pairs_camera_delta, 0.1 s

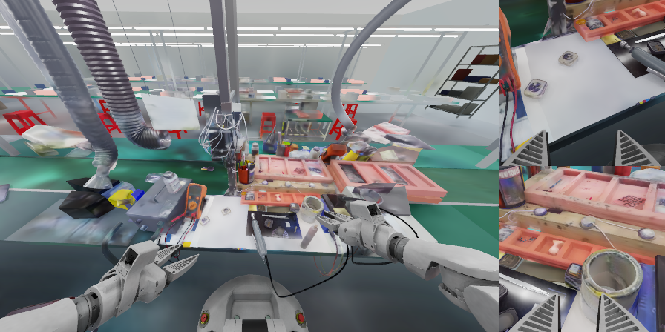R 295 200 562, -24 4 97, 96 -17 24, 37. L -215 300 481, 33 16 93, 89 29 -36, 64. Base. Camera 655, 1 -80 -60

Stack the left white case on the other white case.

R: position x=+0 y=+0 z=+0 grip=+1 | L: position x=+0 y=+0 z=+0 grip=-1 | base forward=+9 left=+4 turn_left=+0.1
